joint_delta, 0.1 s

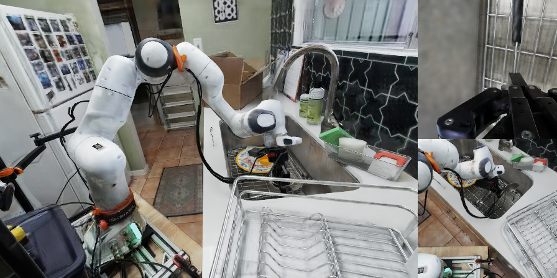R joints 0 36 -33 -111 -12 135 22, 462 -379 146, -33 -34 -88, 59 66 -48, 2. Camera -124 -642 697, 61 66 -44, 69 -72 -12

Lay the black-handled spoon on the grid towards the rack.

R438629548632544435461498
